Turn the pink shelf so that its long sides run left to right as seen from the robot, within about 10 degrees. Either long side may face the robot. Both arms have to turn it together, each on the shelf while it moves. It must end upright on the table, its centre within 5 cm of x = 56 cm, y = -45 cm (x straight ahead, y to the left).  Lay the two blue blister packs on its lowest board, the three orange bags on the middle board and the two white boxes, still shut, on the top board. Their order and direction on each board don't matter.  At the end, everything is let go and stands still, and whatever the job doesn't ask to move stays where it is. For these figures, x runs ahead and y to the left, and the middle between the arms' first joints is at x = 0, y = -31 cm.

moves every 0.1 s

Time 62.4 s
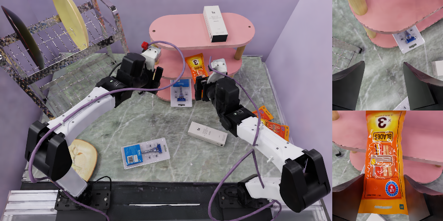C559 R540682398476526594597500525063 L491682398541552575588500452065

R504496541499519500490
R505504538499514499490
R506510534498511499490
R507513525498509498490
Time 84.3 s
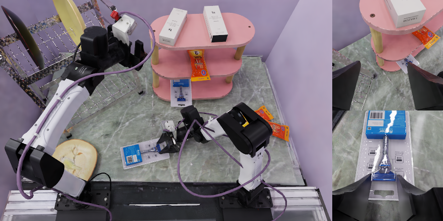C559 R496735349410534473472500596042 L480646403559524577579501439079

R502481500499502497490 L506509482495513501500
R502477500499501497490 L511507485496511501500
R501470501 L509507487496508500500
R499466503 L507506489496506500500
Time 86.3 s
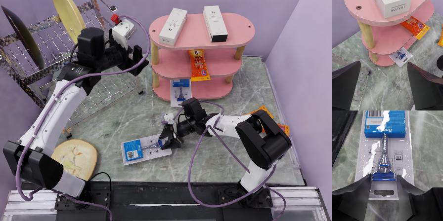C559 R498722349411539476475504597042 L482648398566527570573499431079

R495488500501498505490
R498497499
hold
hold
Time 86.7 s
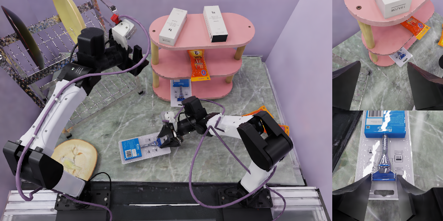C559 R497720349410536475474502596042 L482648398566527570573499431079

R499502500
R500503500
R500503500
R500503500
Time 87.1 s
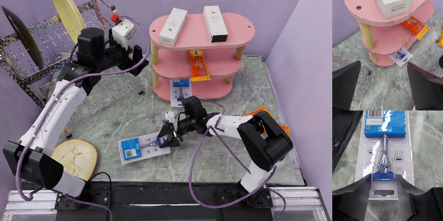C559 R497719349410535474473502596042 L482648398566527570573499431079

R500503500
R501503500
R501503501
R501503500
R500503500
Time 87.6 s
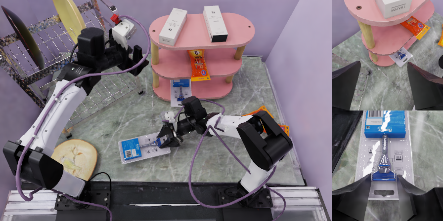C559 R497720349410536474473503596043 L482648398566527570573499431079

hold
hold
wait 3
R511500509501507500490
R521500517500514501490
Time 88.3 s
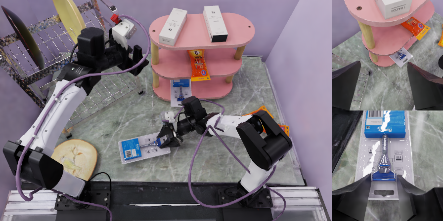C559 R497720350410535475474503597043 L482648398566527570573499431079

R532498524500521502490
R542497528500526503490
R530493522502520503490
R528490523503521504490
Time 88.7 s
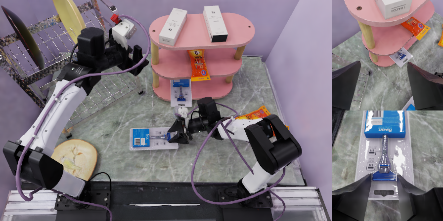C559 R507720357406533493494504600043 L482648398566527570573499431079

R530491524503522505490
R539493526502526505490
R544492531503530506490
R542490532504530507490
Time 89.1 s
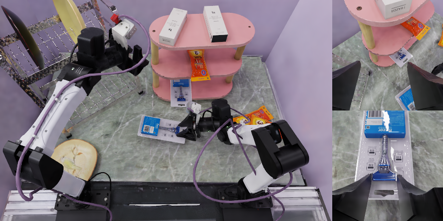C559 R518719364405529515517505598043 L482648398566527570573499431079

R541490531505530507490
R541491532505530506490
R542490534506531506490
R543491534507531505490
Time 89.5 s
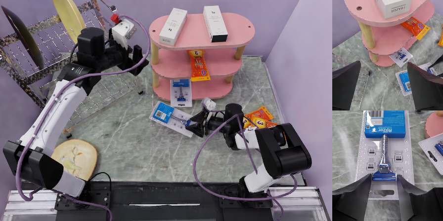C559 R529718372411523540542505591043 L482648398566527570573499431079

R544492535507532504490
R545496535506532503490
R546500535504533502490
R548505534502533501490
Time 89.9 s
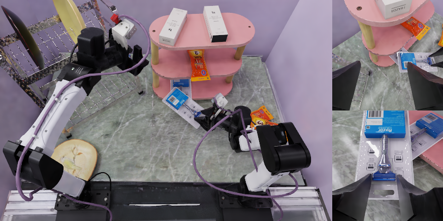C559 R539717381422519560561503579043 L482648398566527570573499431079

R549505534502534500490
R538503525502526500490
R538504525501526499490
R540504528501528498490
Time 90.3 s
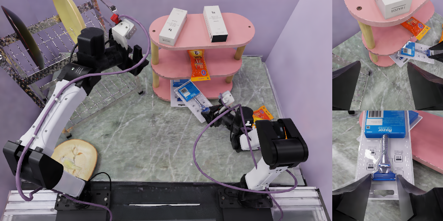C559 R549720389439521577579503561043 L482648398566527570573499431079

R535502524501524498490
R537501529501525498490
R540498535501527497490
R540499541500528497490
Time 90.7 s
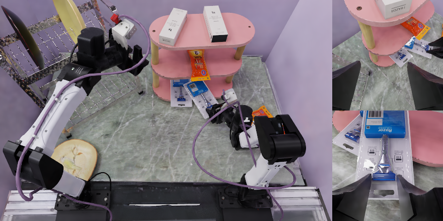C559 R556722396455524586589503546043 L482648398566527570573499431079

R540503542497528497490
R530505540497522497490
R521505537497517498490
R514503525499512498490
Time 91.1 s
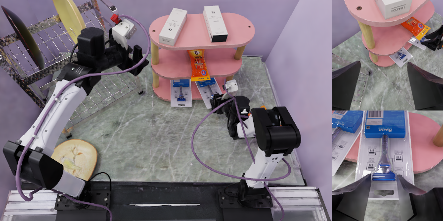C559 R562724408469528591595502531043 L482648398566527570573499431079

R509503521500509499490
R507502519501507499490
R505501519501506499490
R504500518502505499490
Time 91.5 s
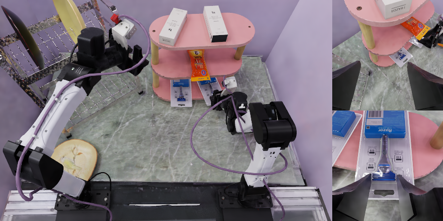C559 R563727413472529591596502529043 L482648398566527570573499431079

R503500514502505499490
R502500513502505499490
R502499511503505500490
R503498510503505500490
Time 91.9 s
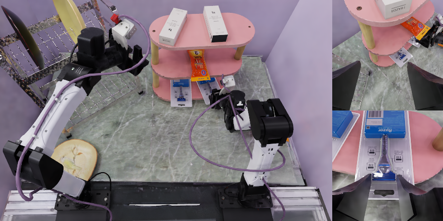C559 R562729415473530591596502528043 L482648398566527570573499431079

R504498510504505500490
R504498509503504499490
R504500507503504499490
R504502505502504499490
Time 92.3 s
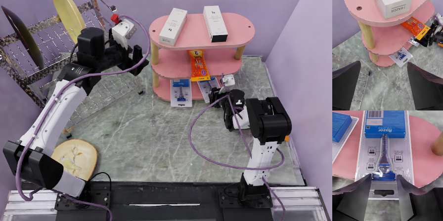C559 R562728417473528592596501528043 L482648398566527570573499431079

R504502503501504499490
R504502502501504499490
R504503501500504499490
R504503501500504499490
R504503501500504499490
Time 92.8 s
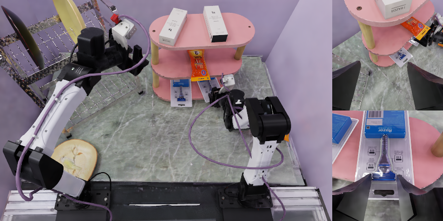C559 R562728418473527592596501528043 L482648398566527570573499431079

R504503501500504499490
R504503501500504499490
R504503500499503499490
R503503500
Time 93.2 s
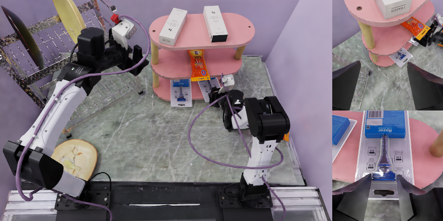C559 R562728418475527593597500526043 L482648398566527570573499431079

R503502499
R503502499
R501502499
R501502499
R501502499
R501502499
R501502498
R500502498
R500502498
R500502498
R500502498
R499502498499500500523
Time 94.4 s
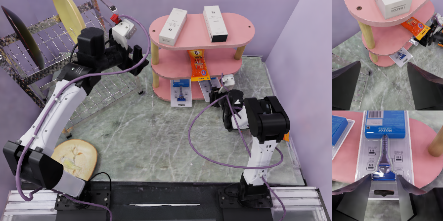C559 R562728419476527593597500525043 L482648398566527570573499431079

R499501498499500500523
R500500498499500500522
hold
R499494499
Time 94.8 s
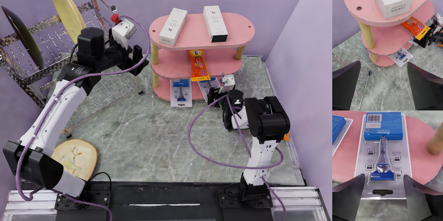C559 R563729418477528593597500524065 L482648398566527570573499431079

R498489499
R502485485
R505480472
R506480473503499500500
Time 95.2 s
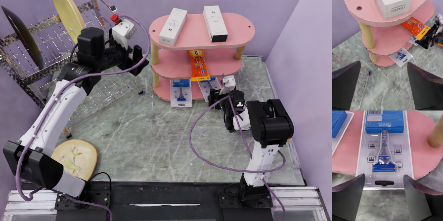C559 R563728413477533592597501524065 L482648398566527570573499431079

R507480469504497500522
R511482469504496500522
R513487464502495500516
R515484470498491498500
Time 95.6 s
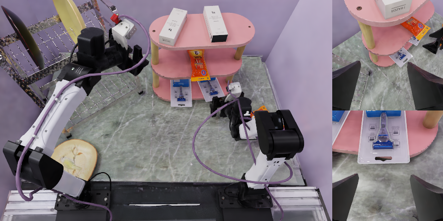C559 R568727402477536590597503524087 L482648398566527570573499431079

R514482479496486496500
R515484483492483495500
R514488485489481494500
R512488488488479493500
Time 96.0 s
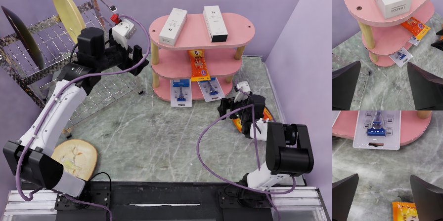C559 R575724397471546584595502532087 L482648398566527570573499431079

R511489487487477493500
R513492484487477492500
R514493482487476492500
R515494481487476491500
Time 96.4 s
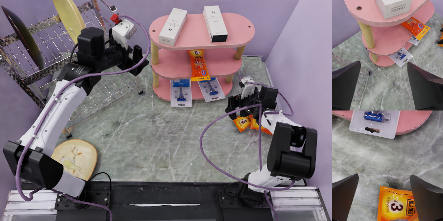C559 R582721394463561570589501546087 L482648398566527570573499431079

R517495481486476491500
R520499480485475490500
R522502478484475490500
R525504476484475489500
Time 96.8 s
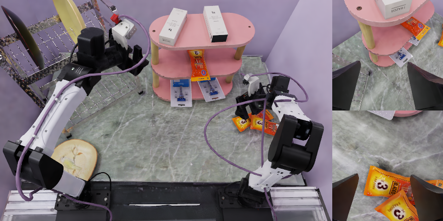C559 R590719390459575552579501562087 L482648398566527570573499431079

R527503476485475489500
R531504476486475487500
R535505477486476486500
R539507477487476484500
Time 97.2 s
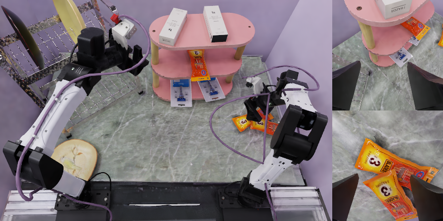C559 R600719385460586532565502576087 L482648398566527570573499431079

R541507477488476484500
R544509477489476483500
R545509478490477483500
R534507485493482487500
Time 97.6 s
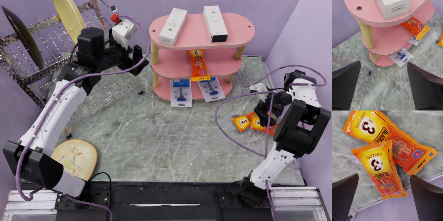C559 R612721379470594515549502587087 L482648398566527570573499431079

R531506487494483488500
R529505490495485489500
R529505492496486489500
R525505495497489491500
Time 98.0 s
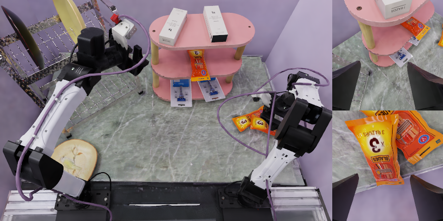C559 R619722376479598506538502592087 L482648398566527570573499431079

R521504496498490492500
R518503497498491493500
R517503497499492494500
R516503497499493495500
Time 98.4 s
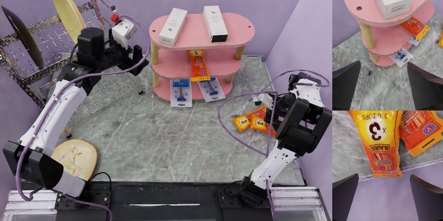C559 R624722374486599503532502595087 L482648398566527570573499431079

R515504497499493495500
R514504498499493496500
R513504498499493496500
R511504498499495497500
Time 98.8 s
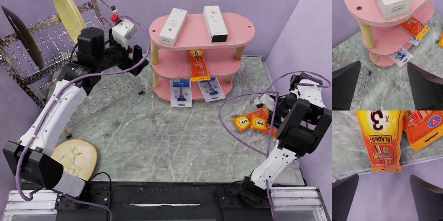C559 R627722373490600501527502596087 L482648398566527570573499431079

R509505499500496498500
R506505500
R504505501
R504505501
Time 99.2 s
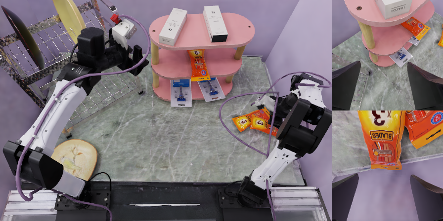C559 R628722373492600500525502597087 L482648398566527570573499431079

R503505501
R503505501
R501505501
R499505500
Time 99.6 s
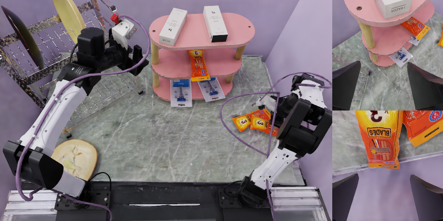C559 R629722373492600501524501597087 L482648398566527570573499431079

R498504499
R498503499
R498501500
hold
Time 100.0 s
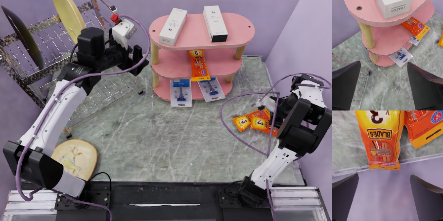C559 R629723373492600501524501597087 L482648398566527570573499431079

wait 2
R494514497500497500500
R490528493500494500500
R490528494500493500500
R495524501502494499500
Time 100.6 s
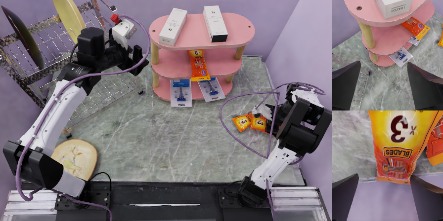C559 R626731368489599496521506598087 L482648398566527570573499431079

R502519510505496497500
R502520510505497497500
R500522507503497499500
R500517507502498499500
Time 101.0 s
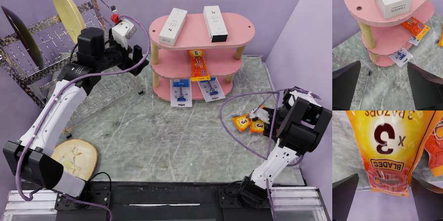C559 R626738369490600498519504598087 L482648398566527570573499431079

R501512508502498499500
R500507507502498499500
R500505506
R500505506502498499460
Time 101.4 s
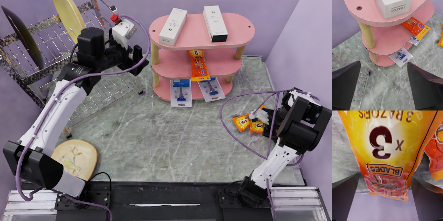C559 R627739369491600499519503598082 L482648398566527570573499431079

R500504506502498499460
R498504504501499499460
R497503501500499500460
R497502500499499500460
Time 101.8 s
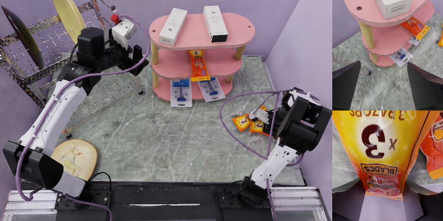C559 R627739371492600500519501598055 L482648398566527570573499431079

R497502500499499500460
R497488500
R497474500
R497454500
R497435501
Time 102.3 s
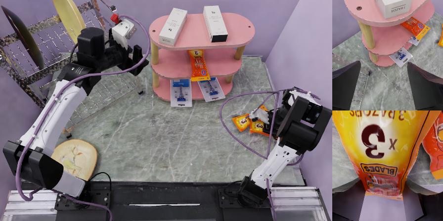C559 R627737369490599497518505598055 L482648398566527570573499431079

R500439505
R499452503503499498490
R497471498
R496482497
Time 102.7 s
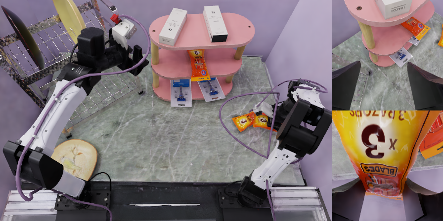C559 R627727370490600498518504598055 L482648398566527570573499431079

R498483501
R499483503
R500483504503500498490
R502485505504500498490
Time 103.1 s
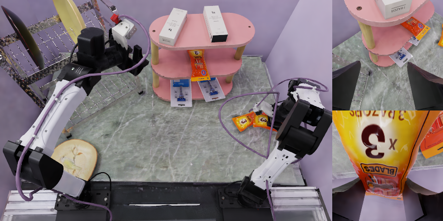C559 R626725370490600498518504598055 L482648398566527570573499431079

R502490503503500498490
R501497502
hold
R501503500
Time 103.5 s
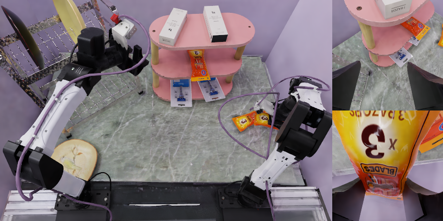C559 R626722371492600500517501598055 L482648398566527570573499431079

R501503500
R501503500
R501503500
R501503500
R501503500
R501503500
R501502500
R501502500
R486504498499504499490
R471506495499507499490
R464506493499509498490
R458503490499512498490
